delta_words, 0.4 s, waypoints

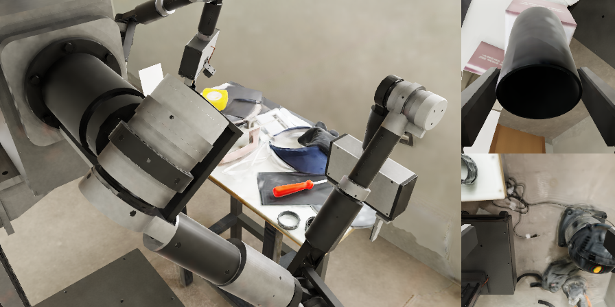R 244 629 580, 0 100 0, 61 0 -79, 82. L -117 597 1045, -30 95 6, -27 -2 -96, 46. Camera 795, 0 62 78, 100 0 0

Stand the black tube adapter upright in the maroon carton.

R right 0 tipaway 0 L left 95 down 18 away 123 tipaway 1 cw 25 close 46
